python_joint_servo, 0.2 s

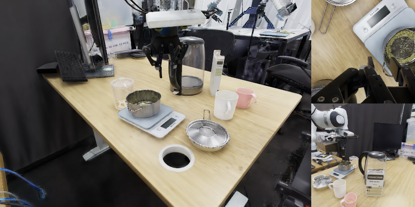R joints 13 15 3 -114 -3 128 50, 572 158 164, -1 -2 -100, 53 85 -3, 32. Camera 202 527 344, 66 -57 -49, -67 -74 -3
arm.servo_j([0.220, 0.256, 0.058, -1.997, -0.051, 2.242, 0.872])
arm.gripper.move(0.032)

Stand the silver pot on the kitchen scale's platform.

arm.servo_j([0.216, 0.239, 0.063, -2.016, -0.024, 2.260, 0.847])
